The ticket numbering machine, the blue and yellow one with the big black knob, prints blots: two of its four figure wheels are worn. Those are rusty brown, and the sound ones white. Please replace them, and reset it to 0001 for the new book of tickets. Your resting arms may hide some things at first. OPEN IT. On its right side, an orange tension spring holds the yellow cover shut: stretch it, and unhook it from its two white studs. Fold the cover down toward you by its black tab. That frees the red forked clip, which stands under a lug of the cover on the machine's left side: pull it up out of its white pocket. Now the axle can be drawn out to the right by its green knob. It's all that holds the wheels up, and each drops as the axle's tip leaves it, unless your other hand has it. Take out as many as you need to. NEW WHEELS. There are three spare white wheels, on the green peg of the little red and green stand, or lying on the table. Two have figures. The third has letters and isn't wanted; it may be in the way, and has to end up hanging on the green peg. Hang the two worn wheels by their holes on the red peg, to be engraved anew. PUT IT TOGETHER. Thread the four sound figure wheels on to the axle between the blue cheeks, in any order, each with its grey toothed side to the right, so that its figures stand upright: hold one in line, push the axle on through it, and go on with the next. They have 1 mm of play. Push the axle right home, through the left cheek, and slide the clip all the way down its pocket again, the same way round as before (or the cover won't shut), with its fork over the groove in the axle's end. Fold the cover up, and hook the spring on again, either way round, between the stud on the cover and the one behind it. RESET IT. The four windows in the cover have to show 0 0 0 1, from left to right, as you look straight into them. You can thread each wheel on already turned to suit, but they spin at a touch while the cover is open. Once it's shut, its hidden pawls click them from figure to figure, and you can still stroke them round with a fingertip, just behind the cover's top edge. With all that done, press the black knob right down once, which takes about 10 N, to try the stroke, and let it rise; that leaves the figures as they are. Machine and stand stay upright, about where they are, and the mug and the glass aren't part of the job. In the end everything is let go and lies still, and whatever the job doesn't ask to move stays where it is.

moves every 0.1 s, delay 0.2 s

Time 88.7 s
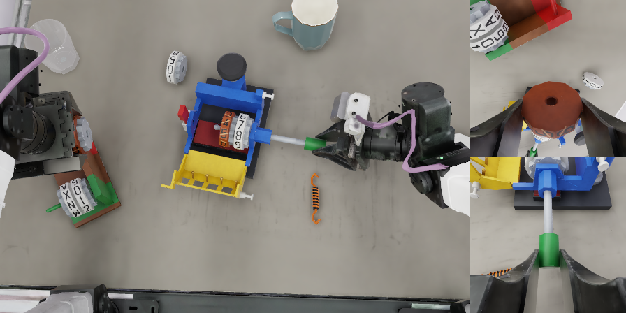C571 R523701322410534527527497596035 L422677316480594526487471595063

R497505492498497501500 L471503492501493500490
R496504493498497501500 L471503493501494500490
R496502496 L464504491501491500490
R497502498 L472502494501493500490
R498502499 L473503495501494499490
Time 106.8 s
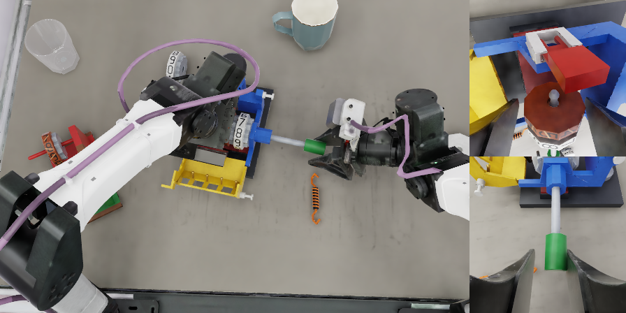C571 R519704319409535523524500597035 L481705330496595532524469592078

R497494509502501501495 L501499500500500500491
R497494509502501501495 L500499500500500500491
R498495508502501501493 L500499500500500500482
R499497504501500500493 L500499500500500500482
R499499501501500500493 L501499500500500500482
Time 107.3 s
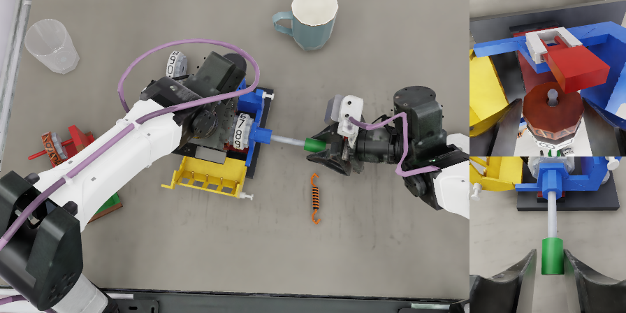C571 R518703321409534524525499597030 L481705330496595532524469592066

R500500500500500500493 L500499500500500500482
R500501499500500500493 L500499500500500500491
R501501499500500500493 L500499500500500500491
R501501499500500500495 L500499500500500500491
R501501499500500500495
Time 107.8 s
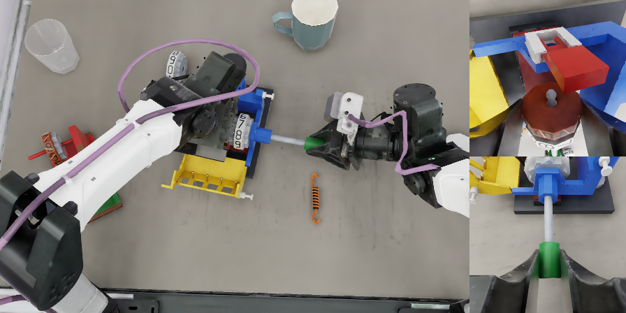C571 R518702322409533524525498597022 L481705330496594533524469592062

R500501499500500500506 L498498500
L496497501
L490497502
L483497503
L477497505
L473497505
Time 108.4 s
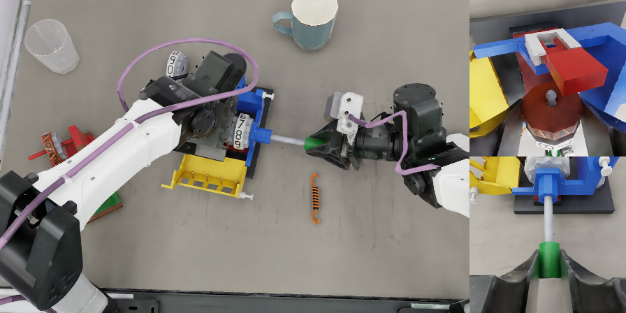C571 R518702322409533524525498597022 L480705330497595532524470592062

L474497505
L476497505
L486497503
L495497502502503498490
L502497501502503498490
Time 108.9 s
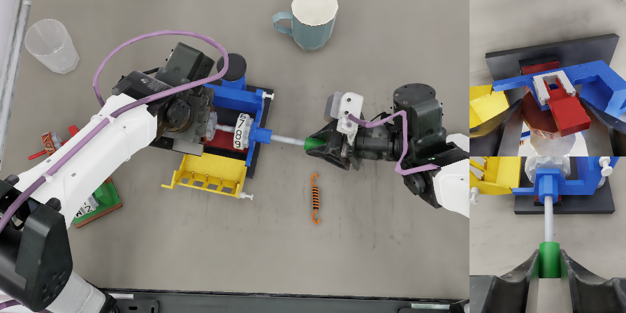C571 R518702322409533524525498597022 L469705333494595531523471593062

L503496501502502498490
L503485500
L503473500
L502459499
L502447498
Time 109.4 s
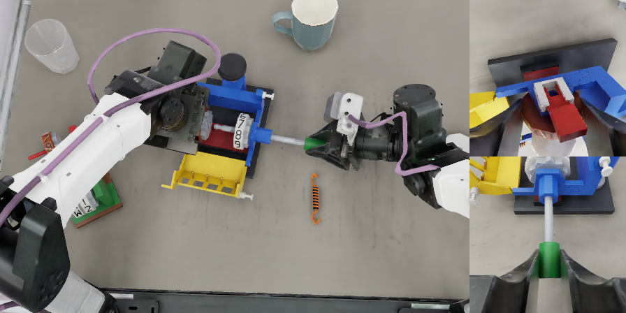C571 R518702322409533525525498597022 L468704332495595530524472593062

L501447497
L499449492
L497452488
L497451486
L498462488
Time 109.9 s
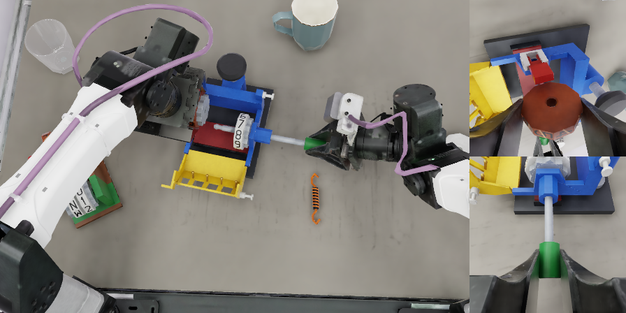C571 R518702322409533525525498597022 L469687333497594534523468592062

L485471484498497501490
L473479479498494501490
L467482479498492501490
L459487481499489501490
L456498480498488502490
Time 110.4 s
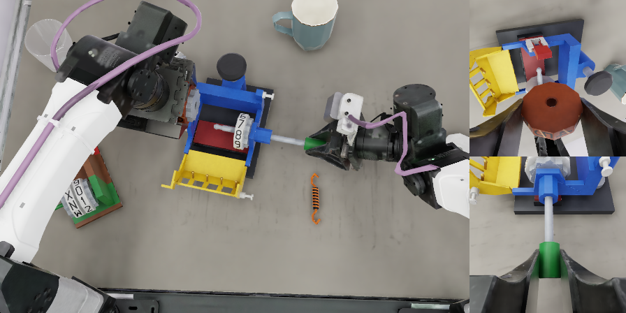C571 R518702322409533525525498597022 L464675329496594534521468592062

L453508479497487503490
L466508485497491503490
L466506487498491503490
L464504488499491503490
L456507484499489503490
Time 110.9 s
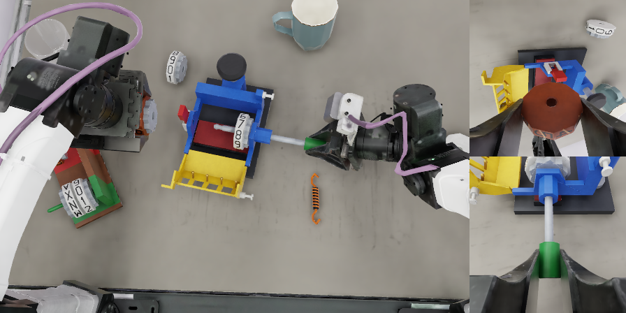C571 R518702322409533525525498597022 L449674324491594532508469595062

L464504488500491503490
L466503488500492503490
L465505488499492503490
L457508486498490503490
L465506489499492503490
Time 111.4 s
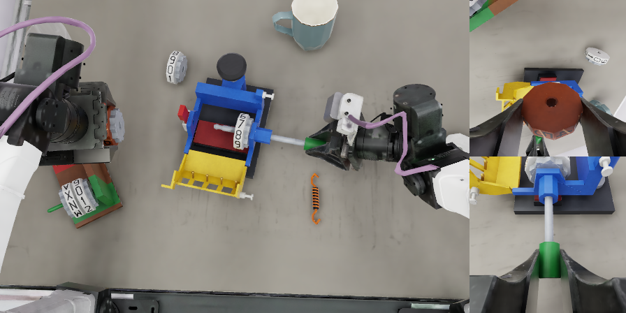C571 R518702322409533525525498597022 L435675319485594530496469595062

L467504489500493502490
L467505489500493502490
L460507487499491502490
L468505491500493502490
L470505492500494502490
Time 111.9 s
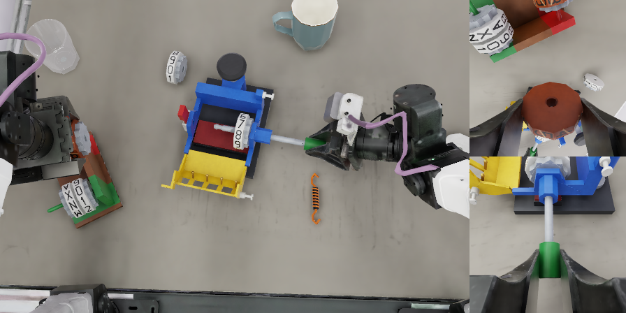C571 R518702322409533525525498597022 L419676314479594526482470594062

L469505492500494501490
L460506490500492501490
L468505493501493501490
L470505493501495502490
L469504493501495502490
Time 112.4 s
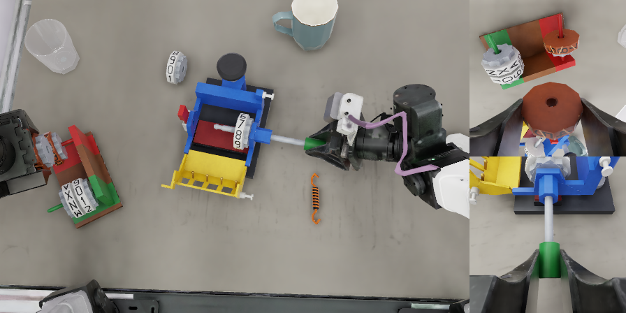C571 R518702322409533525525498597022 L404678309474594521469471591062

L460504491501492502490
L467504493501493501490
L474516496501496501490
L479526499500498500490
L480531499500498500490
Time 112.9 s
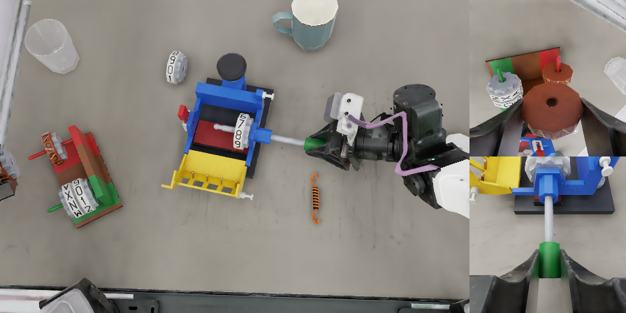C571 R518702322409533525525498597022 L392678305469593520461469586062

L482527502
L488524506
L493522508
L494519508
L494515507
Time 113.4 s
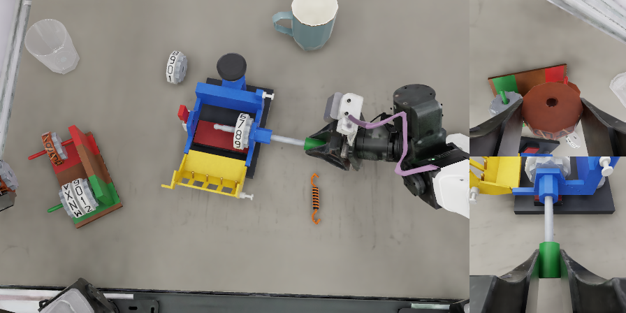C571 R518702322409533525525498597022 L389689303470594517459471586062

L494513506
L495513505
L495513505
L496514504
L496511504
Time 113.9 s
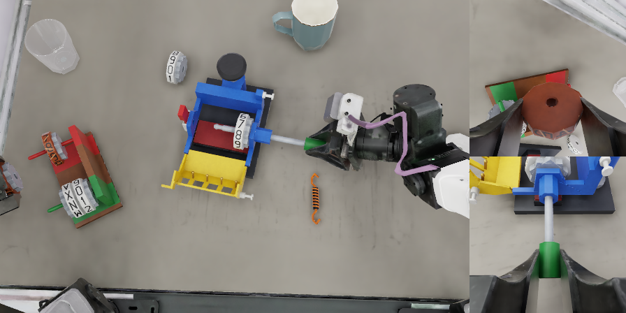C571 R518702322409533525525498597022 L388693304469593519460469586062

L496509504
L496506504
L497506504
L497506503
L498506503
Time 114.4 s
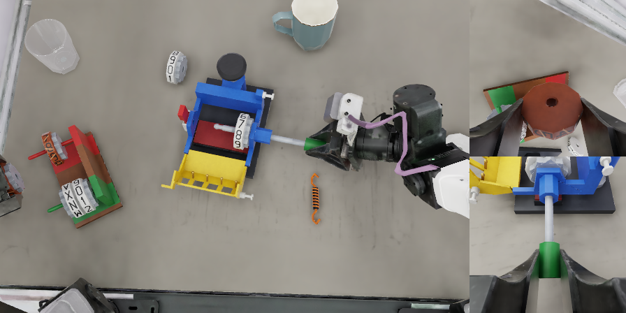C571 R518703321409533524525498597022 L388694304468593519460468586062

L498505502
L499503501
hold
hold
hold
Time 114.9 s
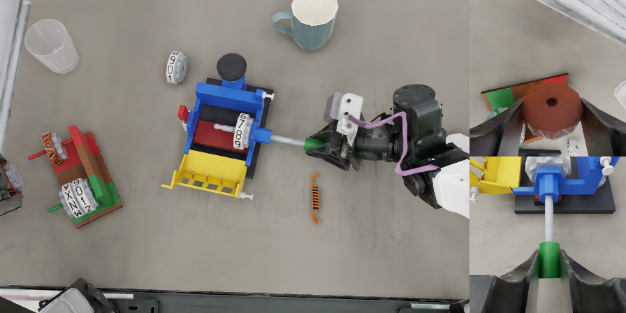C571 R518703321409533524525498597022 L387696305469593519459469586062

hold
L498508507500500499490
L496515515501501498490
L494522521502502497490
L493523525503502497490
L493519526504502498490
L493515526504502498490
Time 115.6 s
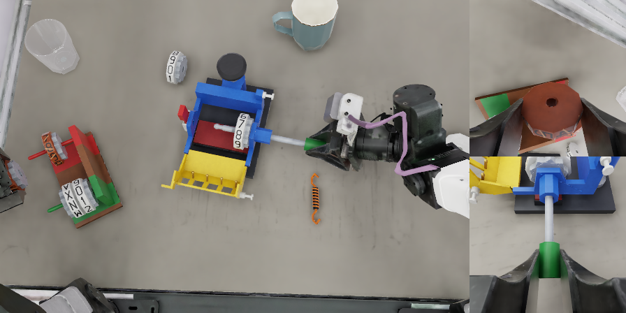C571 R518703321409533524525498597022 L386702308473594518459471587062

L494512523504501499490
L497506518504501500490
L498499513504501501490
L500495510503501501490
L502496507
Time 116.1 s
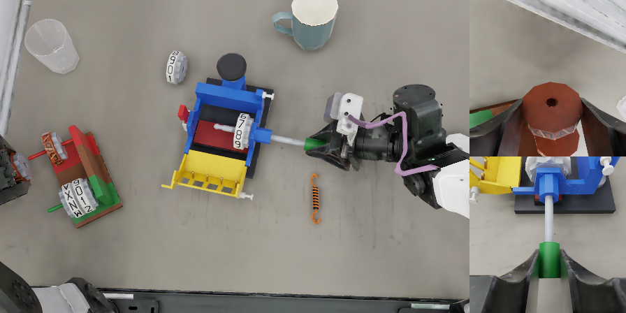C571 R518703321409533524525498597022 L383708314475595520459471586062

L502496506
L502496506
L502496505
L504496505
L506495504
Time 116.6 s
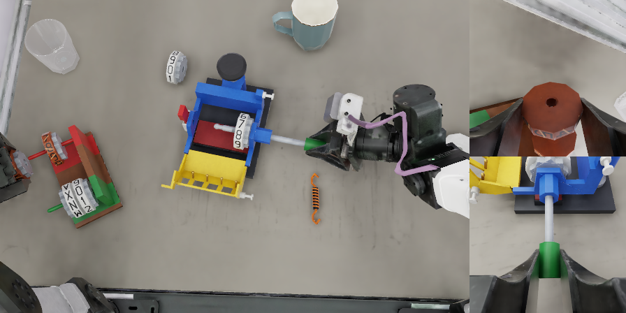C571 R518703321409533524525498597022 L384708315475594521460470587062

L507495505
L507496504
L506496503
L509496504
L511497504
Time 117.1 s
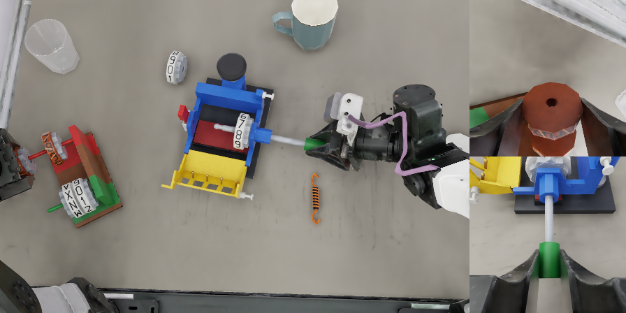C571 R518703321409533524525498597022 L385708316474594521460470587062

L511497504
L509498503
L507498501
L506499499
L506499499
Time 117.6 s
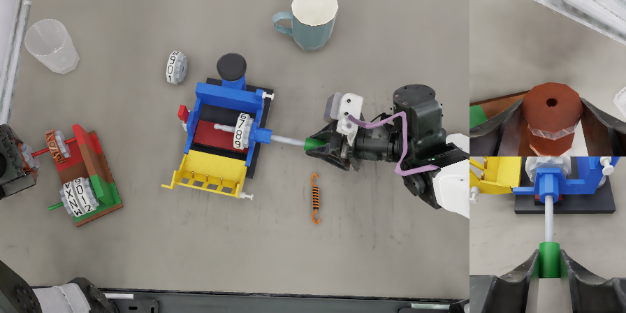C571 R518703321409533524525498597022 L387707317473594522460469586062

L506499499
L506499499
L505499498
L504499497
L500500496
L498500496
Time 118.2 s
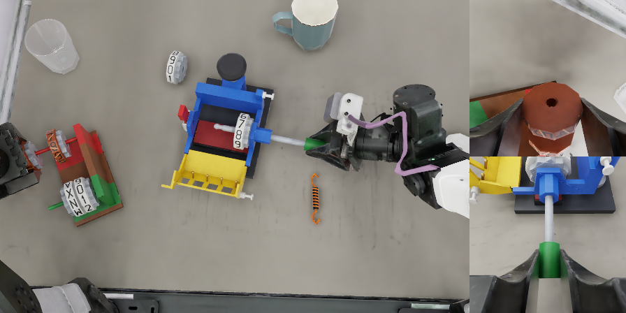C571 R518703321409533524525498597022 L389707318475594523461469586062

L498500496
L498501496
L498501496
L498501496
L498501497
L499501497
L499502497
L499502497
L505502501
L510503504
L515503507
L519504509
L522504511
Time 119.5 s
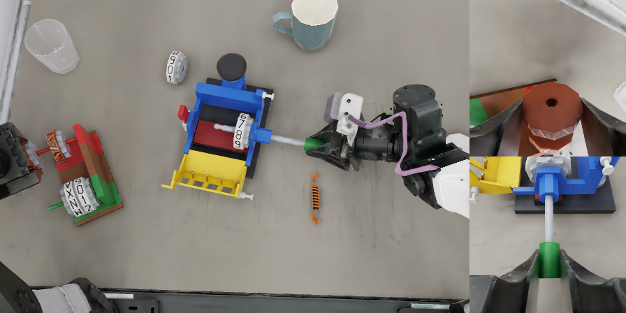C571 R518703321409533524525498597022 L390707318474594522460468586062

L522504511
L516504508
L510503505
L504503503
L503503502
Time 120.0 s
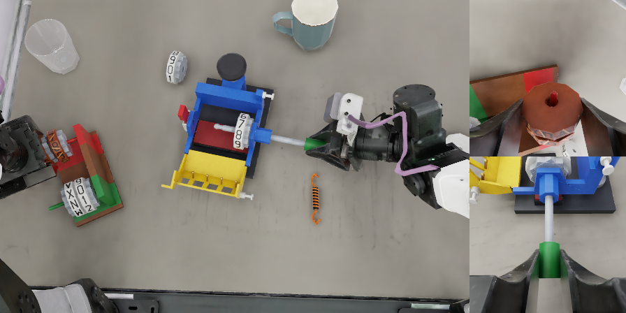C571 R518703321409533524525498597022 L396707321474594523461468587062

L503503502500500499517
L503503502500500499517
L503503502500500500515
L501502504
L500501504
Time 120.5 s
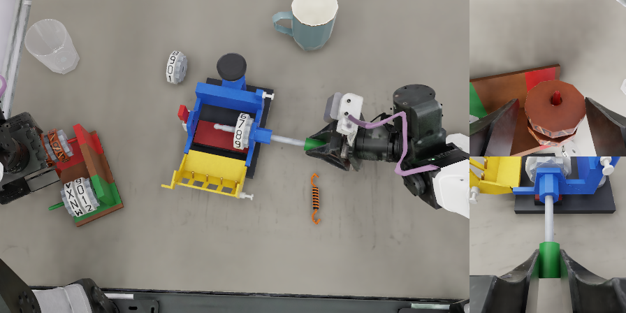C571 R518703321409533524525498597022 L397708321475594522460469586078

L498501504
L498500503
L499488500
L502475496
L503460493
L503444493
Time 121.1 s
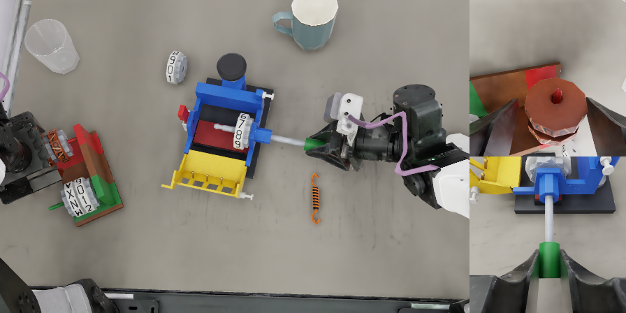C571 R518703321409533524525498597022 L398708320475595521460470587078

L506433490
L510431484
L518451471500502496500
L524470460500503493500
L529487454501503490500
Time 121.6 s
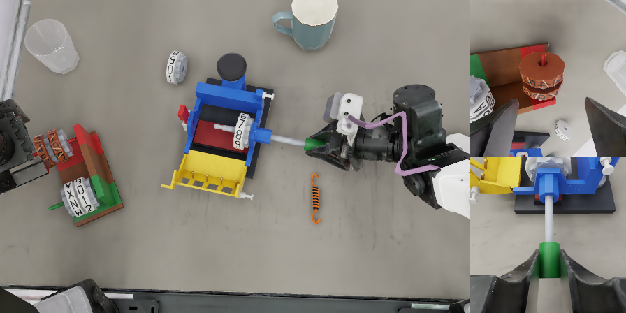C571 R518703321409533524525498597022 L399687319473593525460466585078

L532496452501505489500
L531500455501505488500
L529500461502506489500
L524500470502506490500
L520504477501505492500
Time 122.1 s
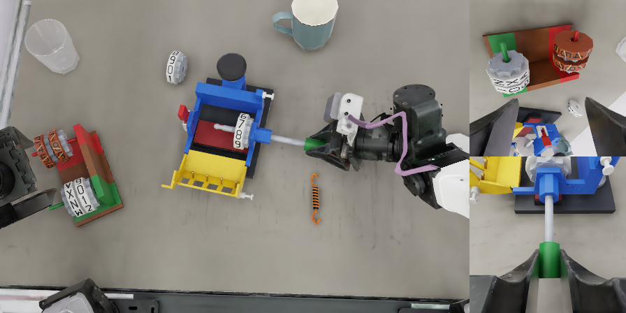C571 R518703321409533524525498597022 L408684303482594529459466585078

L517509482501505493500
L515511485500504494500
L512509488501504495500
L509505491502503496500
L508505492502503497500
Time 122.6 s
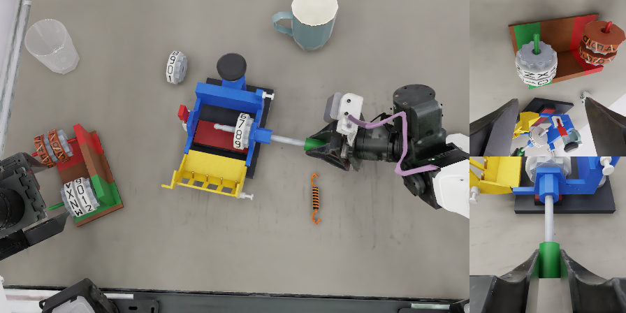C571 R518703321409533524525498597022 L412687296488595529459468586078

L508505493502503497500
L508504494502503497500
L507504495502503497500
L505502497502502498500
L504500498502502498500
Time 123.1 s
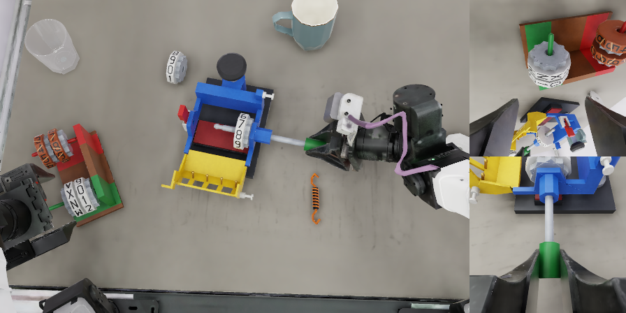C571 R518703321409533524525498597022 L414690293491595529459469586078

L503498500502502499500
L502497500502502499500
L502497500502502499500
L502497500502502499500
L502498500502502499500
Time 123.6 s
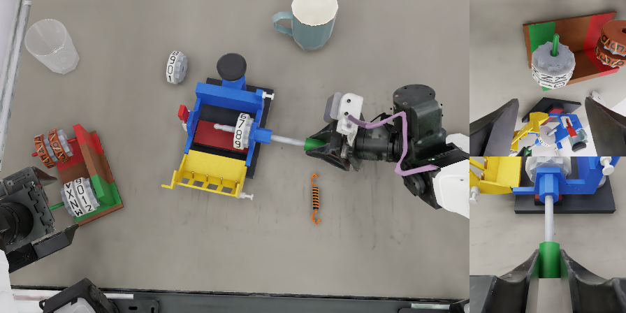C571 R518703321409533524525498597022 L414690292491595529460469586078

L502498500
hold
hold
hold
hold
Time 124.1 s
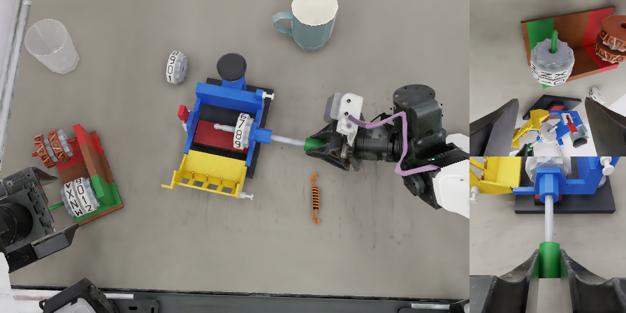C571 R518703321409533524525498597022 L415690293492595532461468586078

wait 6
L499510506498502499500
L498520512495504499500
L496530515496504499500
L494534516497504500500
L494528515500503501500
L493520514503503503500
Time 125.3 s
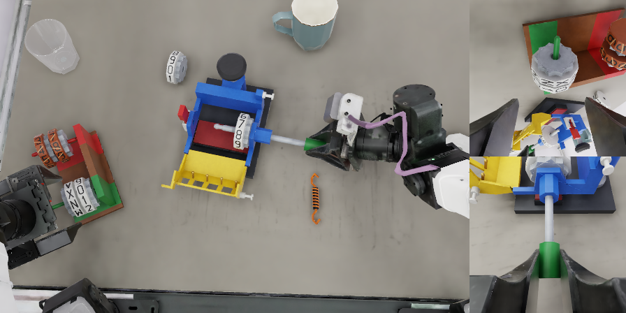C571 R518703321409533524525498597022 L415697294497597525461476589078

L493515514504503504500
L494516511503502503500
L495514510502502502500
L496510508502502502500
L496509508502502502500
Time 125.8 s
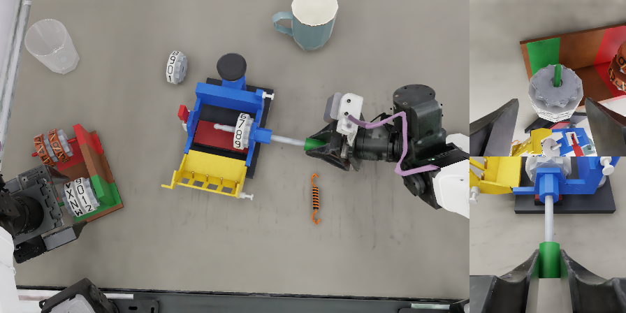C571 R518703321409533524525498597022 L413704297496597526462475589078

L497509507
L497511506
L497512505
L498509505
L498506505
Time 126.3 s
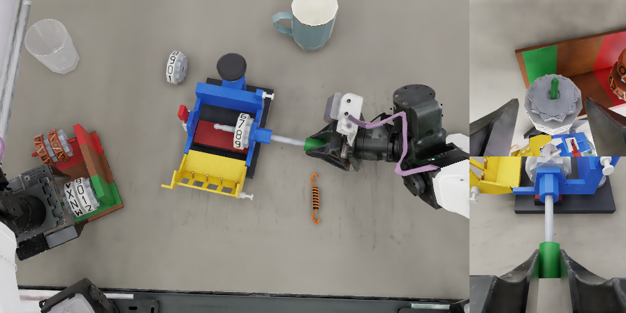C571 R518703321409533524525498597022 L413707298496596527463474589078

L499503504
L499502503
L499503503
L499503502
L499502502
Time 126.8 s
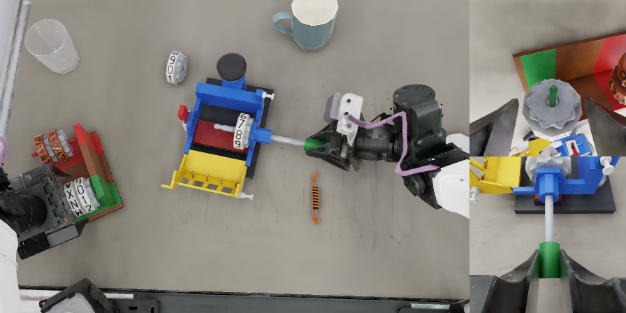C571 R518703321409533524525498597022 L412708299496596527463473589078

hold
hold
hold
hold
hold
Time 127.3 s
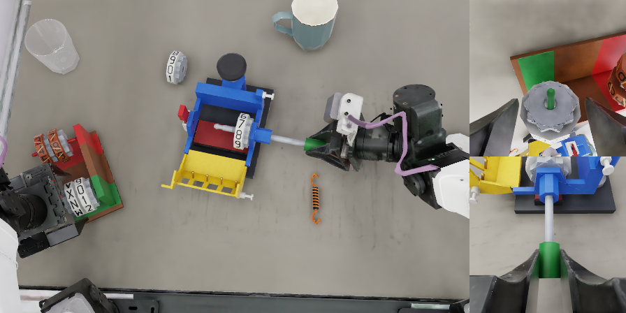C571 R518703321409533524525498597022 L412708299495596528464472589078

L501500500500500500491
L501500500499500500491
L501500500500500500482
L500500500500500500482
L500500499500499500482
L500500499500499500482
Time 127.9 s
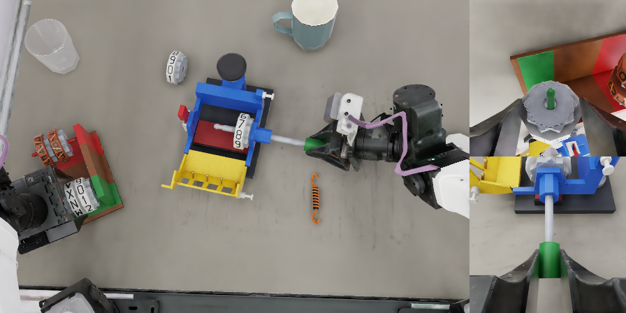C571 R518703321409533524525498597022 L412709299496596528464473589062

L500500499500499500491
L499500499500499500491
L496499498500499500491
L493497496
L483496492
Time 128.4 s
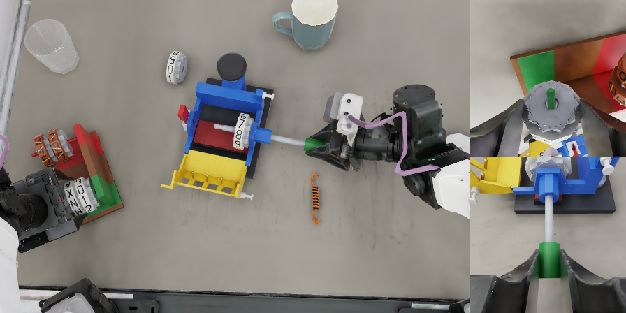C571 R518703321409533524525498597022 L412709299496596528464473589062

L474495488
L467495485
L465494485499503501490
L465494485499505502490
L464494485499505503490
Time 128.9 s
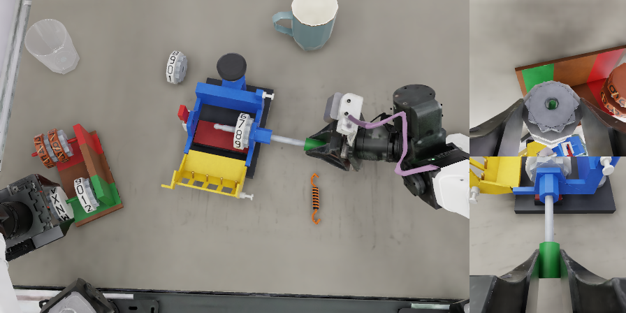C571 R518703321409533524525498597022 L404708295497596528460473587062

L474494490499505503490
L483495494499505503490
L491492501501505503490
L494491504502503502490
L494491504502502502490
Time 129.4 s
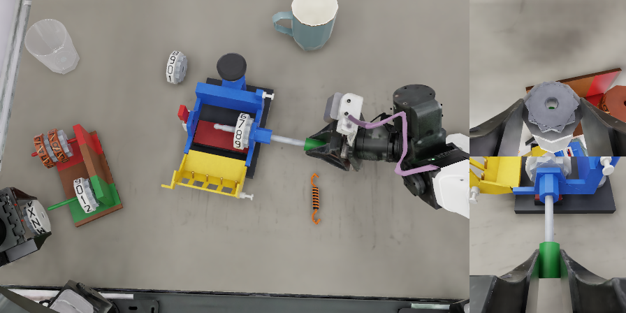C571 R518703321409533524525498597022 L396709291497597525462475589062

L494491505502501502490
L495478504
L498467502
L502450502
L508439502
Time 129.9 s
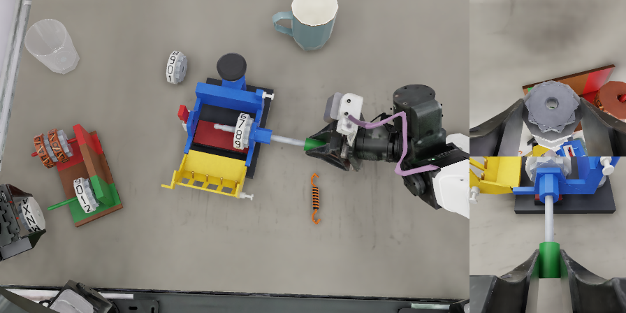C571 R518703321409533524525498597022 L394704292494596527464472589062

L521441509500503497490
L533447515499505495490
L543470521498508493490
L544487523497508492490
L541501525497507492490
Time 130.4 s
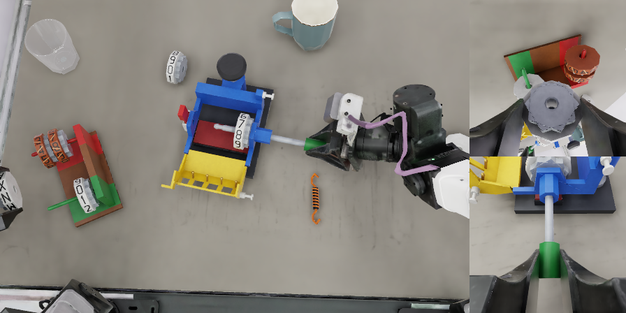C571 R518703321409533524525498597022 L398681299494595531473468591062

L527504518497502494490
L523501522499502496490
L523498526501503497490
L530498534501507497490
L522499527502504498490
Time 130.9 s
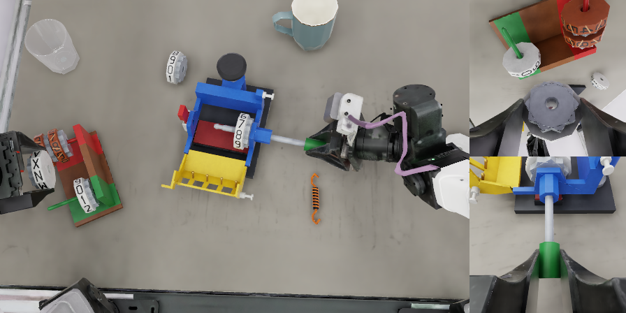C571 R518703321409533524525498597022 L411681306504596527483474595062

L521499529502503498490
L522498530503504498490
L529497537503507497490
L523498530503505498490
L522498530503504497490
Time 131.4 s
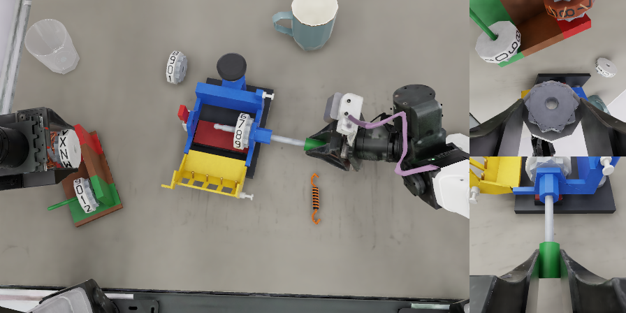C571 R518703321409533524525498597022 L422682316510596526495475597062

L525497531504505497490
L532496537504508496490
L526498530503506496490
L526498529503506496490
L527497530503506496490
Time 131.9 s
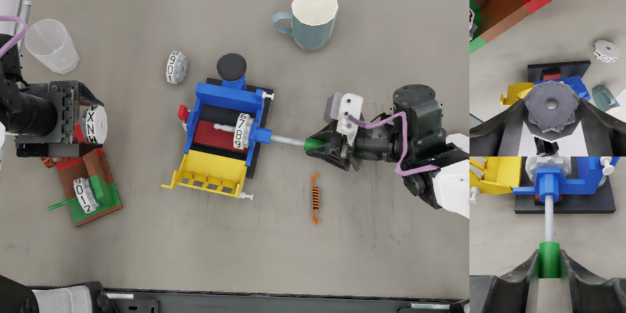C571 R518703321409533524525498597022 L432682326515596525506474596062

L535496536503509495490
L529497528503506496490
L529499527503506495490
L529499527502507495490
L535498535503510495490
